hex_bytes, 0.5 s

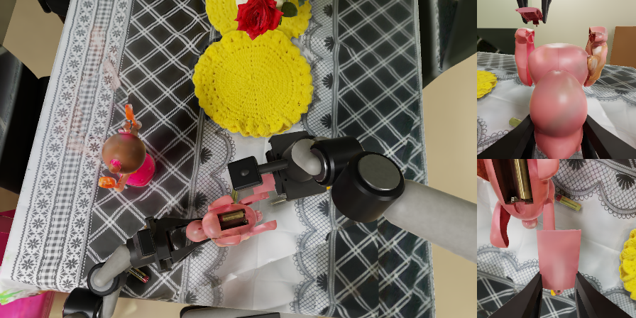R 103 629 150, -20 98 -5, -26 0 97, 27. L -29 715 71, 95 -6 31, 31 1 -95, 36. Base. Camera 804, 5 96 28, 100 -5 0

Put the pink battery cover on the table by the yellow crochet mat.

58A9D98067EA62D817BDB800800800800800800FFF800800800
